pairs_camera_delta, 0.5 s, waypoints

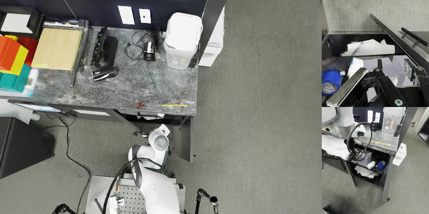R -67 183 1086, -20 5 98, -98 -5 -20, 39. Camera 1039, 0 -25 -97

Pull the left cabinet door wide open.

position x=-19 y=-74 z=+27 rotation rx=-1.7 ry=-5.3 rz=-4.0 grip=+1
